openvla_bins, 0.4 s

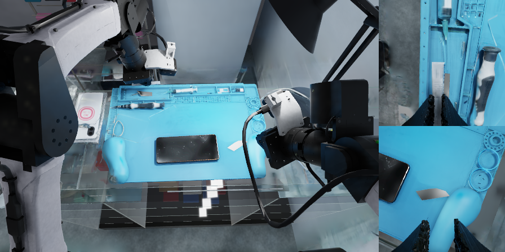R 166 27 500, -27 -5 96, 89 -39 23, 24. L -120 -124 634, 12 35 93, 9 93 -36, 9. Camera 561, 2 -48 -87

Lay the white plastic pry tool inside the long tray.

128 128 128 128 128 128 61 118 133 145 125 128 128 6
